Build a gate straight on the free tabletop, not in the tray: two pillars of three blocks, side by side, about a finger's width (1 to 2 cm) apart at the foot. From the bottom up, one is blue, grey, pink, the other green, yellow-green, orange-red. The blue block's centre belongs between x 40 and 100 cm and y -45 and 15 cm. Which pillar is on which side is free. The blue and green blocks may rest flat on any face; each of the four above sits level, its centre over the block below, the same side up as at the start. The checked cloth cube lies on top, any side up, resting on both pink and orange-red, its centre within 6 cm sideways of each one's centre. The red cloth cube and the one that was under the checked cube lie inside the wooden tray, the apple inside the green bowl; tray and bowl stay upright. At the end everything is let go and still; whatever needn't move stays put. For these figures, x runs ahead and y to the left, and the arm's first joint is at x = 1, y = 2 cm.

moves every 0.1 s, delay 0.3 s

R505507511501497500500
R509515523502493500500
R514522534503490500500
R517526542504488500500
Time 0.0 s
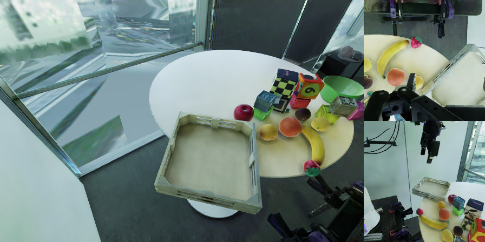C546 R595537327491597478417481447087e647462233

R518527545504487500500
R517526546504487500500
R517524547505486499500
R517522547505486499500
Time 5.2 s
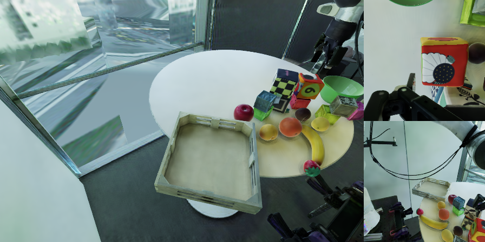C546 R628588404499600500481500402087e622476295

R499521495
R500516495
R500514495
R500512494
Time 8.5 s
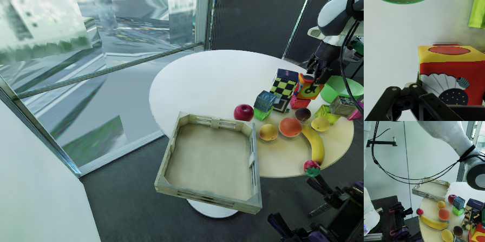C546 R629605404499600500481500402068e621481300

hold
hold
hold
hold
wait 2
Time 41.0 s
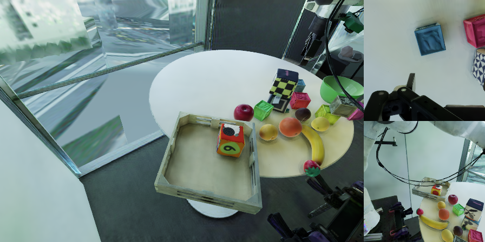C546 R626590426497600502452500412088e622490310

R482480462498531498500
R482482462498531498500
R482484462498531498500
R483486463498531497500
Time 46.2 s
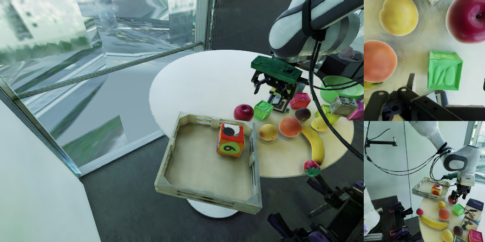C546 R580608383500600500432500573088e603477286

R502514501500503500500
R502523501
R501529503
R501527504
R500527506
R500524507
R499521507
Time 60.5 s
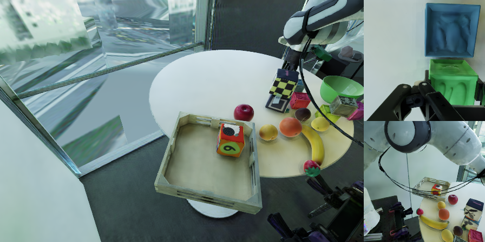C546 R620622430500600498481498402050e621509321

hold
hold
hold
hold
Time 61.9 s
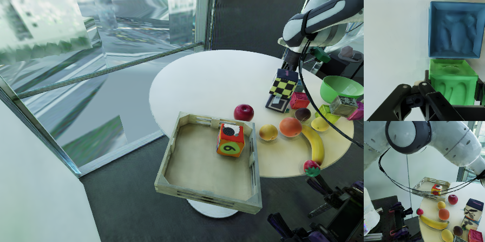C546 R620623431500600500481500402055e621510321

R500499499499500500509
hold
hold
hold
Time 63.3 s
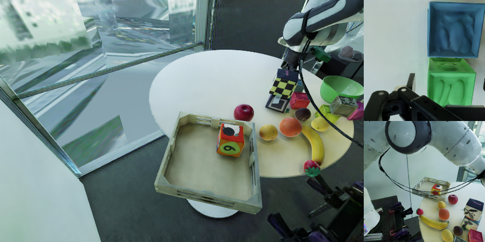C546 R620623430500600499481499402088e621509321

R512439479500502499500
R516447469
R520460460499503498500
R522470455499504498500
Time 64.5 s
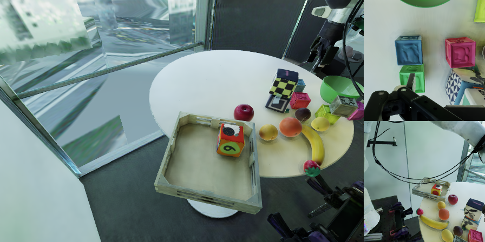C546 R631591412498600497474497403088e626482302

R524502449503506498500
R523504450503506497500
R521505453503506497500
R518505458503506498500
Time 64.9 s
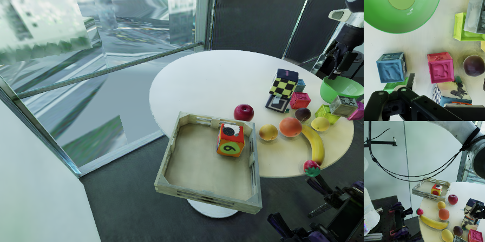C546 R638591399498600497471496404088e629474293

R515505465504505498500
R511503476504504498500
R510503481504504498500
R509503484503504498500
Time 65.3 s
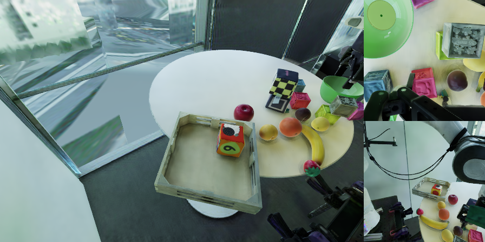C546 R644592386498600496467496406088e631469286

R510503485503504497500
R510503487503504497500
R509503488504503497500
R509503489504503498500
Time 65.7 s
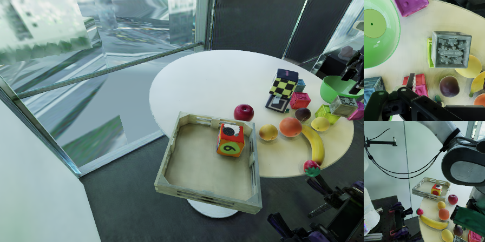C546 R646593381497600497466496406088e632467281

R509503489504503498500
R509503490503503498500
R508502492503503498500
R507501495503503497500
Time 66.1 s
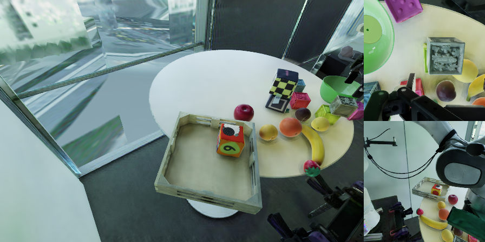C546 R647594378498600497465496407088e633466280

R506500498503502497500
R505500499503502497500
R505500499503503498500
R505501499503503498500
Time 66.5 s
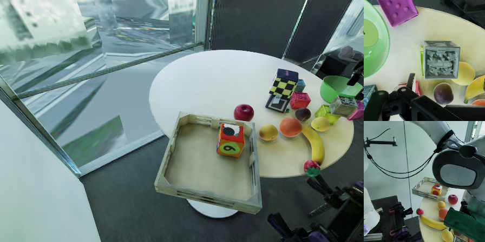C546 R648595376498600497464496407088e633466278

R504501498503502498500
R502500498
hold
hold
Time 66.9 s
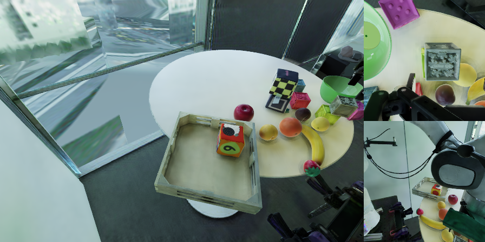C546 R649595376499600498463498407088e633466278

hold
hold
hold
hold
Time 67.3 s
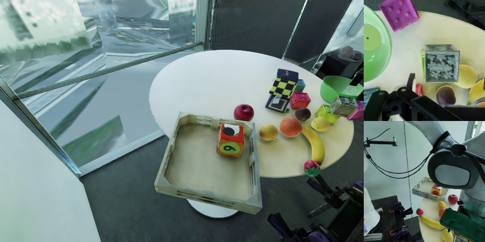C546 R649594375500600500462500408088e634465277

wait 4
R502508502500498500500
R504515502500497500500
R504524502500497500500
R504530501499497500500
R502526501499497501500
R501524502
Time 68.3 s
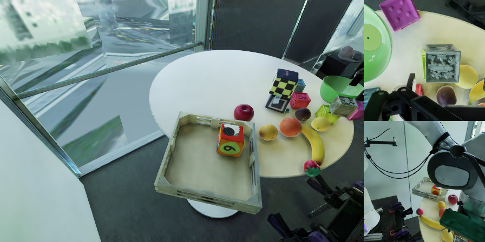C546 R649596375500600500462500407088e633466277

R499520503500498502500
R498518503500498502500
R498516503500498503500
R497514502500498503500
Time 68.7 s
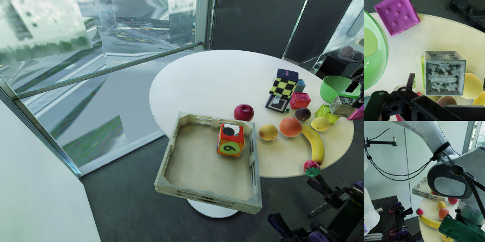C546 R651602375502600499463500407088e632467281

R497514502500498503500
R498513503
R498512503
R498511502
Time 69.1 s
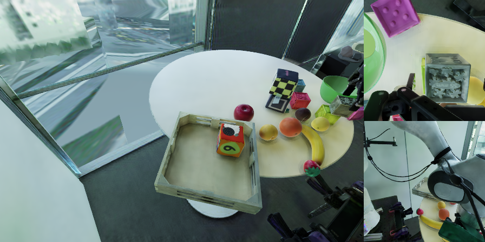C546 R651606375502600499463500407088e632469284

R498509502
R498507502
R498505502
R498504502
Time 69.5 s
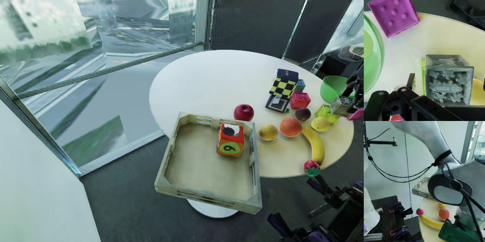C546 R651608375502600499464500407088e631469286

R499504503
R500503502
R500503502
R500501502
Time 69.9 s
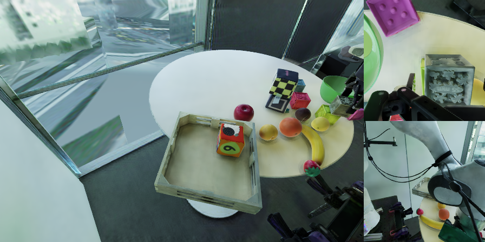C546 R650609375501600499464499407088e631470286

R499500503
R499499503
R500499503
hold
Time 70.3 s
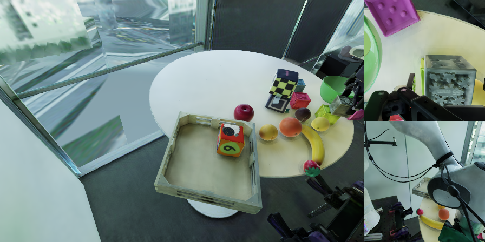C546 R650610375499600499465499406088e632470287

hold
hold
hold
hold
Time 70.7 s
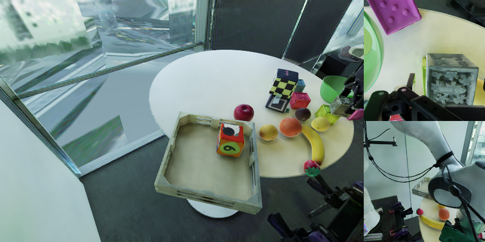C546 R650610376499600500465499406088e632470287

hold
R500499499500501500460
R500499499500501500460
R500499499500501500460
R500499499500501500460
R500499499500501500460
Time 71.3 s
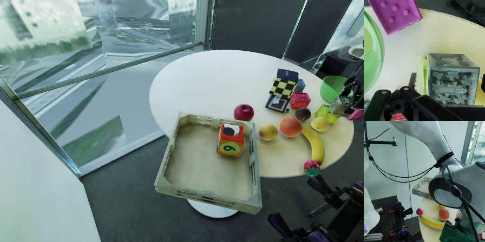C546 R650610376499600500465499406079e632470287

R500500498500501500460
R500500498500500500460
R500500498500500500460
R500500498500500500460
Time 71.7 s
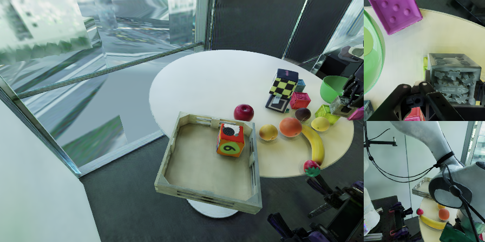C546 R650610376499600500465500406050e632470287

R500500498
R500500498
R500500498
R500500498
R499500498
R499500498
R499500498
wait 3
R499491499
R499483500
R498472506
R496462511
R494459522499498499490
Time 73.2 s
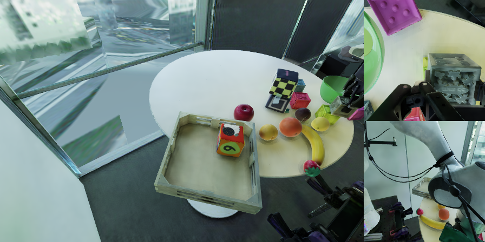C546 R650610376499600500465500406050e632470287

R492460531499497499490
R492469539499496498490
R492479544499496498490
R492489548498496497490
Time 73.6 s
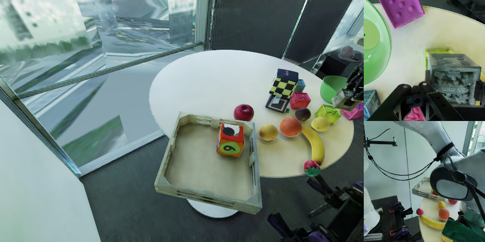C546 R649601378498600501466500406050e632468283

R491498551498496497490
R490504554498495497490
R489508555498495498490
R489511555497495499490
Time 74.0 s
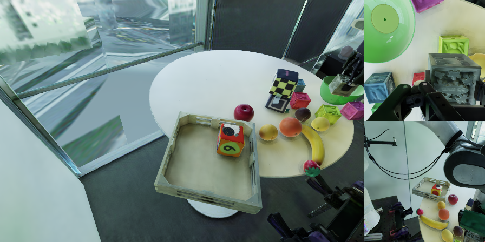C546 R646593388498600502468501405050e631469285

R488512556498495500490
R489513556498495500490
R489514556498494500490
R493512543498495501490
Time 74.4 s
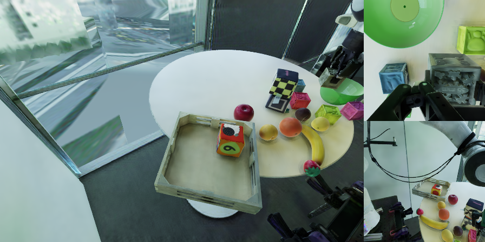C546 R642594400500600501472501404050e629475294

R493512540498495501490
R493512537498495501490
R493511536499495501490
R494509529499496502490
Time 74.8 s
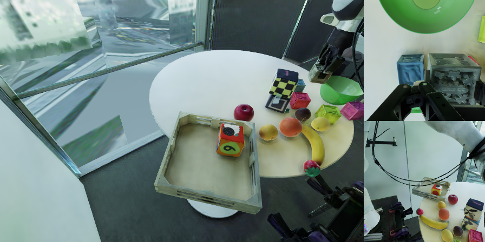C546 R640597412501600501475501403050e627482303

R494509526499496502490
R495508523498497502490
R495507522498497502490
R495506521499497502490
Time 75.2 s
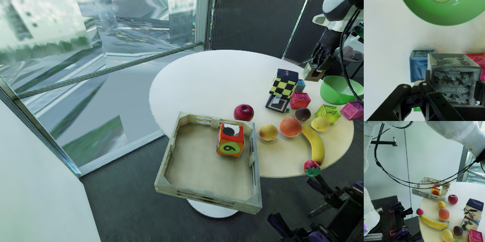C546 R638599419501600501477501403050e627488308

R495507519499497501490
R494507518499496501490
R494507517499496502490
R495506516498497502490
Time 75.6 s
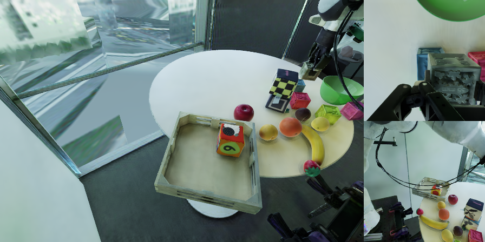C546 R637600423501600501478501403050e627491311

R497505513498497502490
R497504511499497502490
R497504510499497502490
R497503508499498502490
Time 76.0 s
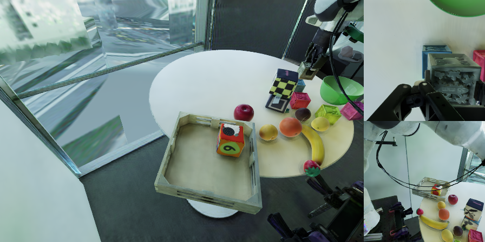C546 R637601425501600500479501402050e627493313

R497503507499498502490
R497503507499498502490
R498503507
R499502506
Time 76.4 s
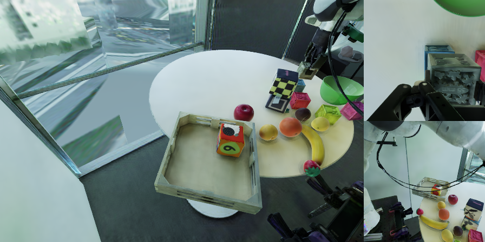C546 R637601426501600500479501402050e627495314

R499501504
hold
hold
R499499499
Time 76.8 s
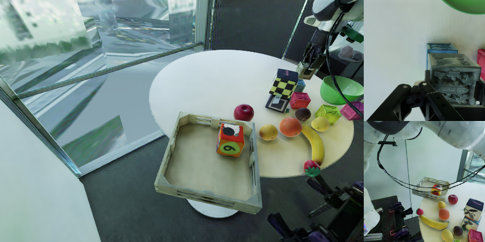C546 R636602428500600500481500402050e628497315

R500499498
R500499498
R500499498
R500499498
